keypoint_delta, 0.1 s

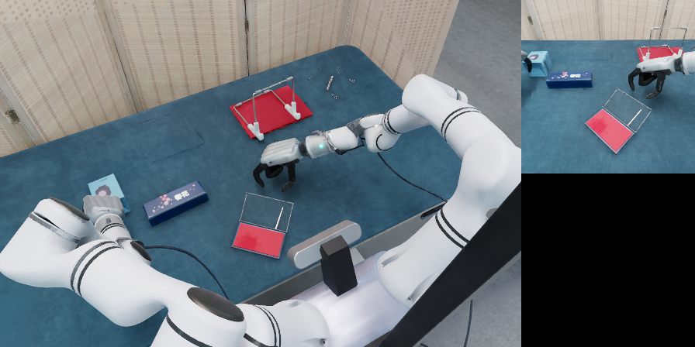R 39 901 641, -18 72 -67, -97 0 26, 47, tips -18 91 120, -35 133 137, -34 87 88, -48 86 75, -63 84 62. L -356 888 492, 3 100 -8, -31 9 95, 99, tips 13 75 133, 27 164 136, 35 91 91, 42 91 65, 60 93 55. Camera 940, 0 80 60, 100 -1 0

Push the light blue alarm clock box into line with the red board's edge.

R498508489500500499500499499 L493514513499500505502500495t500500500i500500500
